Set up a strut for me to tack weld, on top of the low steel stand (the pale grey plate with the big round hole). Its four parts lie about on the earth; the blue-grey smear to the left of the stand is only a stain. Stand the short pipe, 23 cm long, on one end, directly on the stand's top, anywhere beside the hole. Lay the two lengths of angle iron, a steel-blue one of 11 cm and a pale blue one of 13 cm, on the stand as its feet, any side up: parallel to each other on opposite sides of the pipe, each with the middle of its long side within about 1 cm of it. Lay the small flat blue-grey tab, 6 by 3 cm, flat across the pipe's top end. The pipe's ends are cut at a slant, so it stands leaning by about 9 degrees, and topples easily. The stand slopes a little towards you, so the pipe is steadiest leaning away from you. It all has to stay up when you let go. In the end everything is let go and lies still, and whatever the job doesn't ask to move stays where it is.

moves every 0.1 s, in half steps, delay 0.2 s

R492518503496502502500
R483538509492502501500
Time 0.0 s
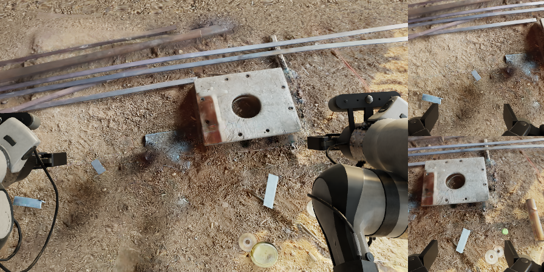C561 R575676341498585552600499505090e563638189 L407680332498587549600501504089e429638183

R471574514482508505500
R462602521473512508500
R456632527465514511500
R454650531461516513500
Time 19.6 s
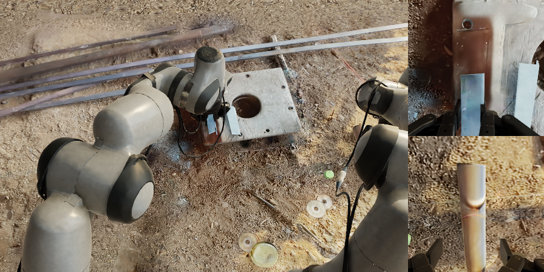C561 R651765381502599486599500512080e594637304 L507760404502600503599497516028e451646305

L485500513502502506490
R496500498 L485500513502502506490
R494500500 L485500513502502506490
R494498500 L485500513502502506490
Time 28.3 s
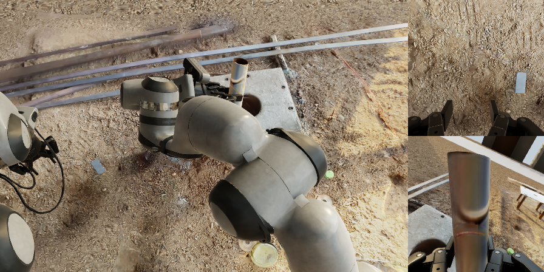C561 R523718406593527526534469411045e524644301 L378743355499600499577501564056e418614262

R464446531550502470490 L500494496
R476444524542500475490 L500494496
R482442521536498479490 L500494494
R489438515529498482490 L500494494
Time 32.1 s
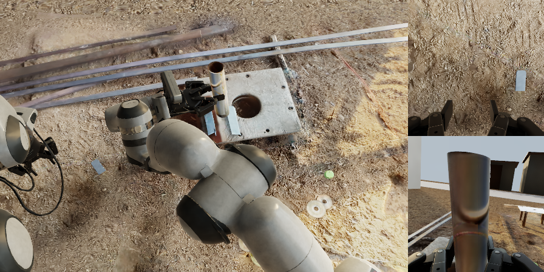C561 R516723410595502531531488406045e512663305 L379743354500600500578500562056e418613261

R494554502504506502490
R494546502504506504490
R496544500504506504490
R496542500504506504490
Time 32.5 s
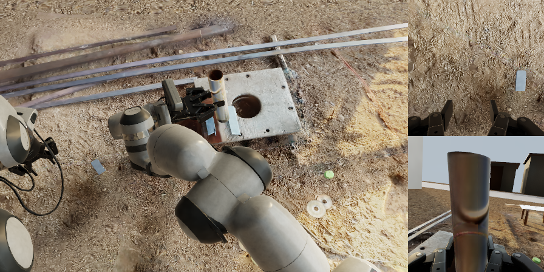C561 R516730410595502532532489406045e511668306 L379743354500600500578500562056e418613261

R496542498504506504490
R496540498502506504490
R496538496502508504490
R498534496502508504490
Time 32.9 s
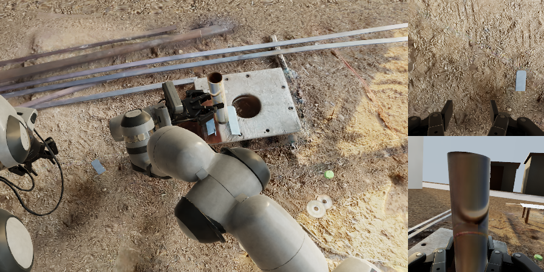C561 R516733410595502532532489406045e510670306 L379743354500600500578500562056e418613261

R498530496502508504490
R498526496504506502490
R498524496504506502490
R498522496504506502490
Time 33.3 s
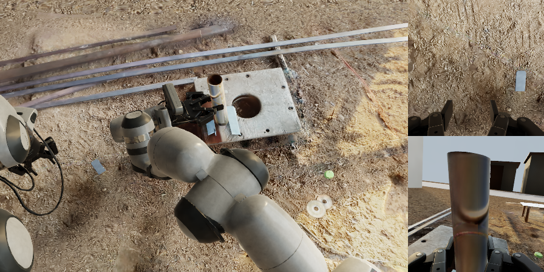C561 R516735410595502532532489406045e510671307 L379743354499600500578500562056e418613261

R496522496502506502490
R496520496502506502490
R496518498502506502490
R496518496502506502490
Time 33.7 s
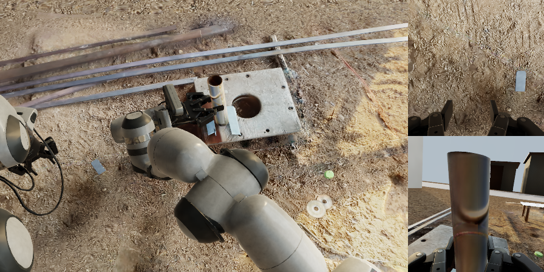C561 R516736410595502532532489406045e510672307 L378743354499600500578500562056e418613261

R496518496502506502490
R498514498502506502490
R498506498
R500498500
R500494500
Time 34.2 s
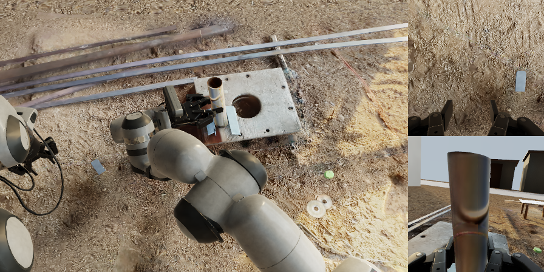C561 R516739410595503530530489405045e509674307 L378743354499600500578500562056e418613261

R500494500
R500494498
R500496498
R500496498
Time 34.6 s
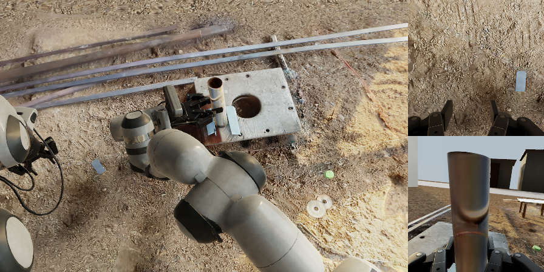C561 R516738410596503529529491405045e509676308 L378743354499600500578500562056e418613261

R498498498
R498498498500500498514
R498498498500500498509
R498498498500498500509
hold
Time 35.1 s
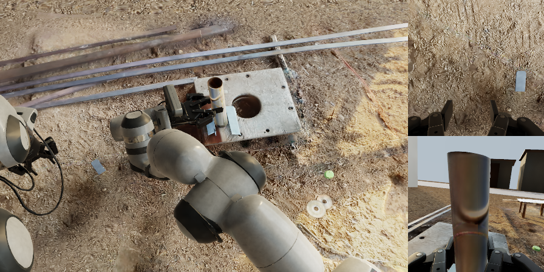C561 R516738410596503528529491405050e509676307 L378743354499600500578500562056e418613261

R498510500
R500512500
R502512500
R502512500
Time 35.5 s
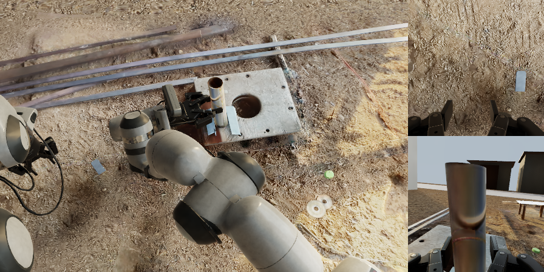C561 R516736410596501529529492405054e509676307 L378743354499600500578500562056e418613261

R504510500
R504504500
R502502500
R502500500
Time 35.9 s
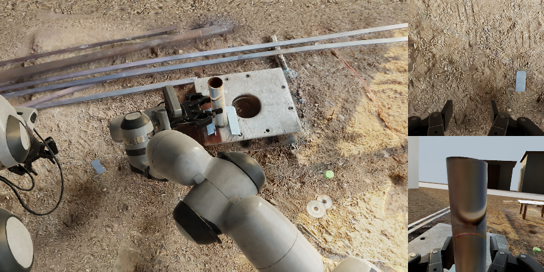C561 R516738410595502530530490405054e509675307 L378743354499600500578500562056e418613261

hold
hold
R502504500500502500527
R502504500500502500527
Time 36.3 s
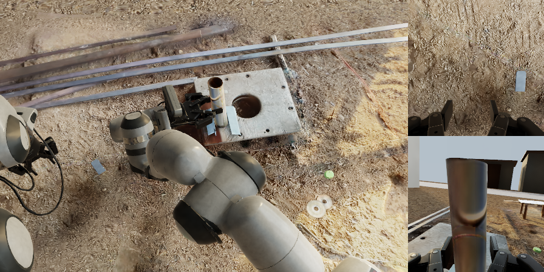C561 R516737410595503530530490405054e509675307 L378743354499600500578500562056e418613261

R502502500500502500526
R500502500500502500512
hold
hold
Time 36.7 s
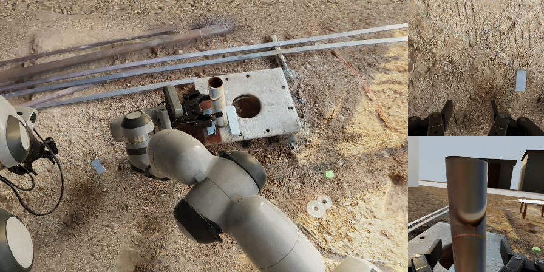C561 R516738410596503529530490405081e509675307 L379743354499600500578500562056e418613261

hold
hold
hold
hold
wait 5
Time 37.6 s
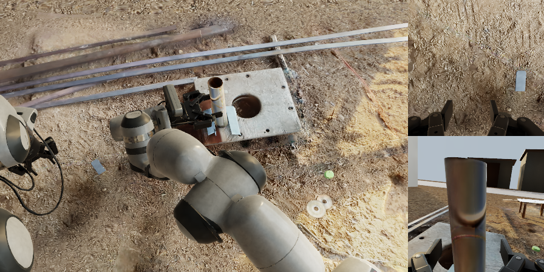C561 R516738410596503529529491405081e509675307 L378743354499600500578500562056e418613261

hold
hold
hold
hold
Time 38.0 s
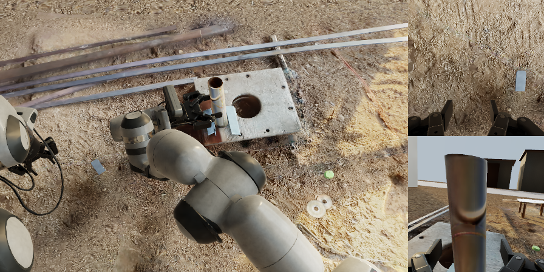C561 R516738410596503529529491405081e509676307 L378743354499600500578500562056e418613261

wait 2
R492498497
R484498495
R465498487
R445498480
R421496458
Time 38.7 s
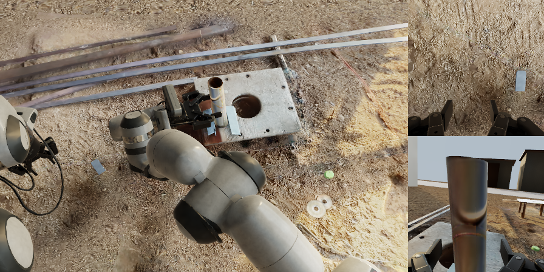C561 R515738409596504528529490405081e508677307 L378743354499600500578500562056e418613261

R402494439
R427486400
R457480369
R515470355 L513510509
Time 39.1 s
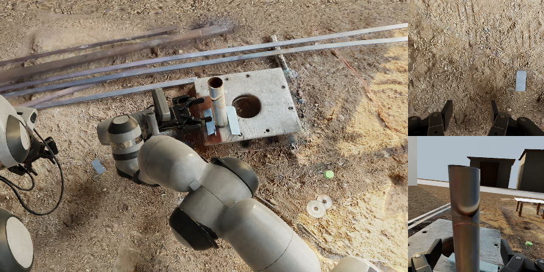C561 R502737399596504528528489405081e505676303 L378743354499600500578500562056e418613261

R561456350 L529522518
R609442358505500508500 L556546536
R640434366505502518500 L574566552
R661436381506506531500 L591590569
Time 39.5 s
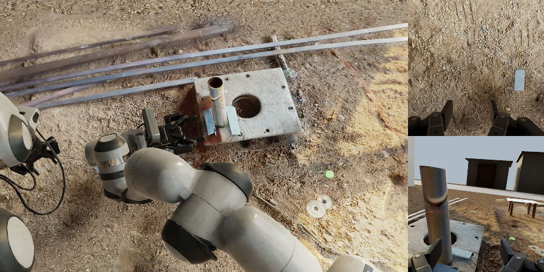C561 R504735382597502526526490404081e505664297 L382744355500600499579501562056e418614263

R672440390505510538500 L599608575
R682446399507514545500 L591612573502498500492
R683450405507518545500 L577612568502498500492
R683454411507520545500 L554598554502498500492
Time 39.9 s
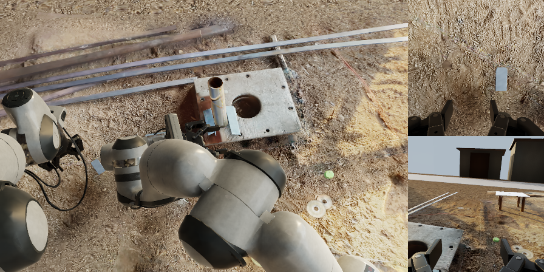C561 R524726369597515519520495402081e518639290 L397757364500600499579501562055e420617274

R681458415507522545500 L535584543
R678462419507526543500 L518564531
R676466423507528541500 L506546523
R672468426507530541500 L501530516
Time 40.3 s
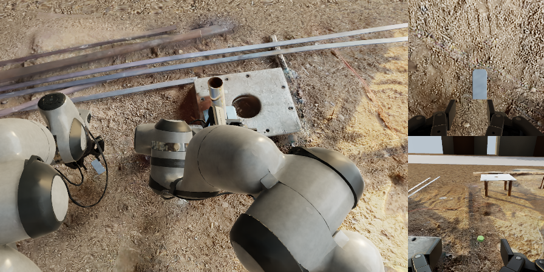C561 R550718360594534507507499400081e539621280 L406771370499600498579502561047e422623286

R668470430505530538500 L499518512
R665470434501530538500 L499510510
R661470438501530536500 L499506508
R657472441500532534500 L500504506
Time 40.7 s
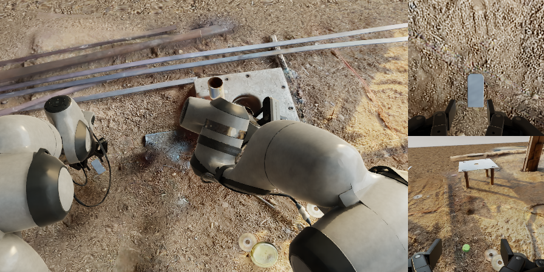C561 R576711353587549491489501401081e557613268 L406774371499600498579502562047e422626290

R654474445500534532500 L500504506
R638480452500532528500 L500504506
R623482459498528524500 L500504504
R597486469499522518500 L500504500
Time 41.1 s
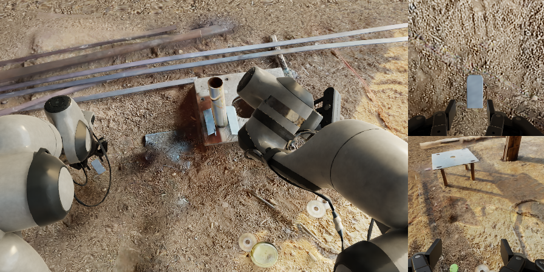C561 R602705347576560474470497405081e567610259 L406774372499600499578501562047e422626290

R576488479499518514500
R551494486501510510500
R535498489501506508500
R521504491502502506500
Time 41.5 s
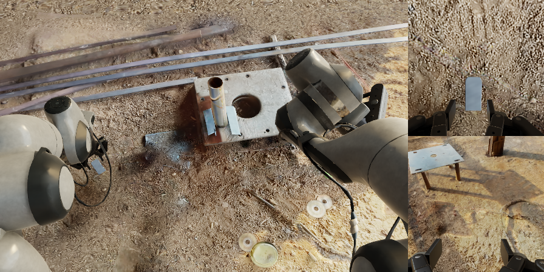C561 R617701343568564465459494409081e571610257 L406775372499600500578501562047e422626291

R511506493 L500498496
R504508494 L500498496
R502508494 L500498496
R500508494
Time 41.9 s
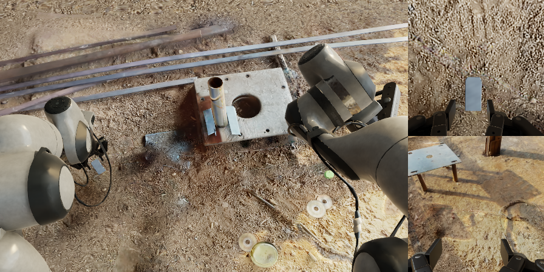C561 R620700343567565464458493409081e572610257 L406775372499600500578501562047e422626291

R500508494
R500508494
R500508494
R500508494
R501508492
R499508492
R497506492
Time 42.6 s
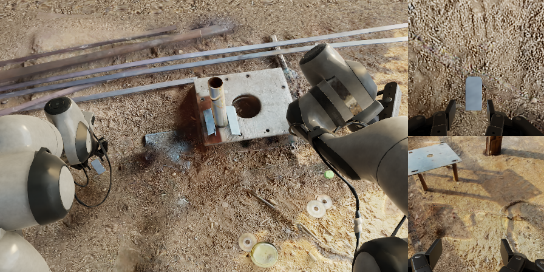C561 R620701343566566464458493409081e572610256 L406775372499600500578501562047e422626291

R496502494
hold
hold
hold
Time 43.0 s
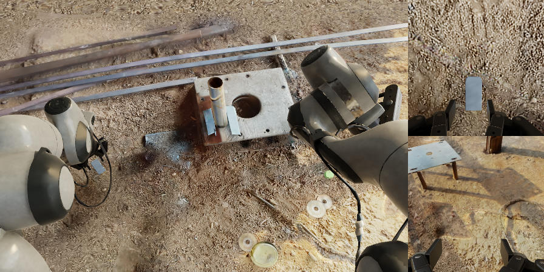C561 R620701342566567465459493409081e572610255 L406775372499600500578501562047e422626291

hold
hold
hold
hold
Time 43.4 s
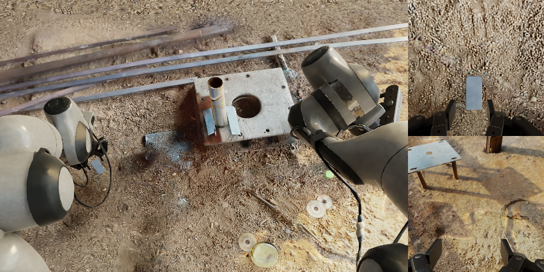C561 R620701342566567465459493409081e573610255 L406775372500600500578500562047e422626290

L500506502
L502512504
L500518506498502500500
L499526508
L497534508
L495540510
L495544514
L495542516
L495538518
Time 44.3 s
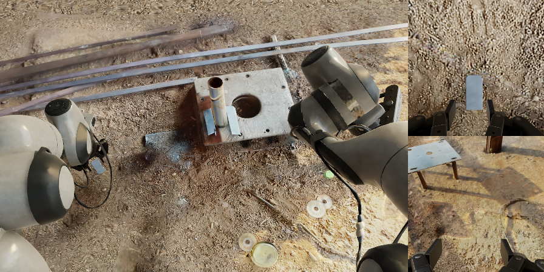C561 R620701342566567465459493409081e573610255 L406777371500600499579501561047e421627292

L495534518
L495530520
L494528522
L496526522
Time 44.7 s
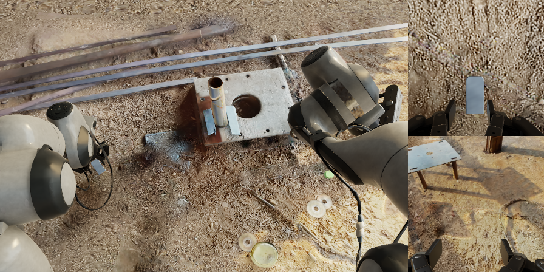C561 R620701342566567465459493409081e573610255 L406780371500600499579501561047e421628293

L496524522
L496524522
L496524522
L496524522
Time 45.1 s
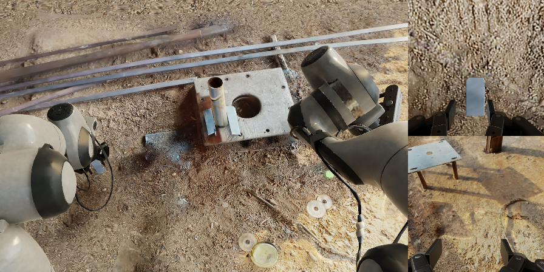C561 R620701342566567465459493409081e573610255 L406781371500600499579501561047e421629294

L496524522
L495522520
L495520520
L495520520
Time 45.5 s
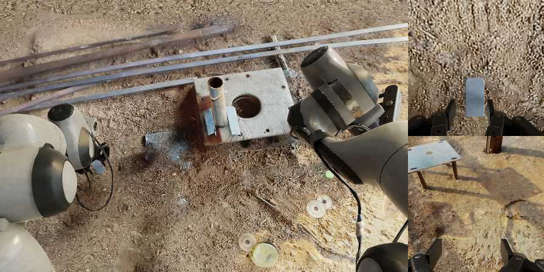C561 R620701342566567465459493409081e572610255 L406782371500600499579501561047e421629295

L496518522
L497518518
L499514514
L499508508
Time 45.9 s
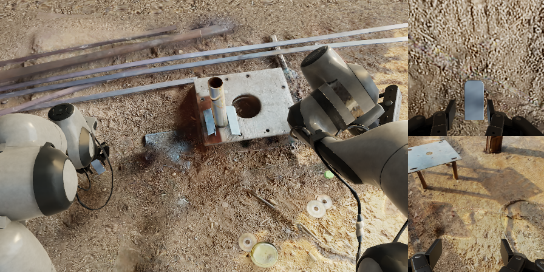C561 R620701342566567465459493409081e572610255 L406783372500600499579501561047e421630296

hold
hold
L500500494
L500500494
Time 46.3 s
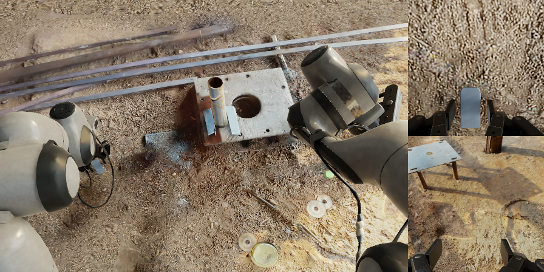C561 R620701342566567465459493409081e572610255 L405784374499600499579501561048e421632297

L500500494498500502460
L500500494498500502460
L500502494498500502460
L503500492498500502471
